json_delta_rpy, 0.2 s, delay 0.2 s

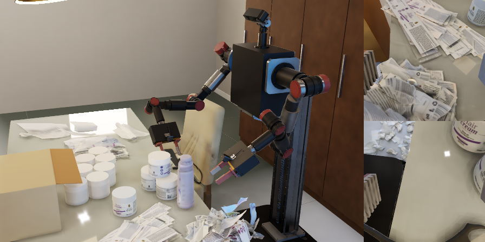R 427 -76 118, -9 69 -72, 99 14 2, 70. L 410 412 235, 81 -10 -58, -13 -99 -1, 69. Camera 985 1617 941, -32 -88 -34, -94 34 0

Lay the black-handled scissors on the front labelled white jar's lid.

{"right": {"position": {"x": 1.0, "y": -18.7, "z": -26.7}, "rotation": {"roll": -0.2, "pitch": 0.3, "yaw": 0.8}}}
